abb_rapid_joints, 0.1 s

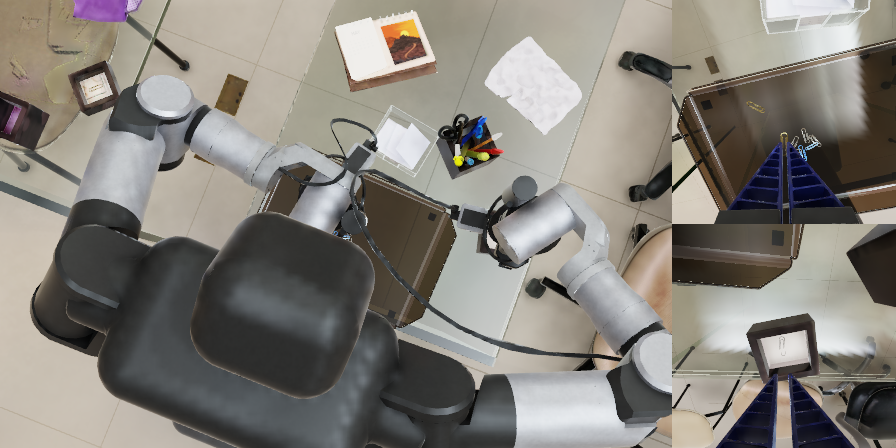R joints -53 -80 70 -115 -69 66 -130, 296 -321 78, 0 0 -100, 100 8 0, 14. L joints -63 25 -76 -113 49 92 4, 236 -9 72, 15 -4 -99, -24 -97 0, 7. Camera 109 -67 1408, 7 3 -100, 36 -93 -1
T_ROB_R: MoveAbsJ [-53.1,-79.5,70.2,-114.9,-69.3,66.4,-130.5], vmax, fine, tool0;
T_ROB_R: g_MoveTo 13.9;
T_ROB_L: MoveAbsJ [-63.3,25.3,-75.8,-113.3,48.6,92.4,3.6], vmax, fine, tool0;
T_ROB_L: g_MoveTo 7.0;

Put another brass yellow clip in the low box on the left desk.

T_ROB_R: g_MoveTo 14.0;
T_ROB_L: MoveAbsJ [-61.4,38.6,-76.2,-122.6,49.4,88.4,7.6], vmax, fine, tool0;
T_ROB_L: g_MoveTo 5.0;
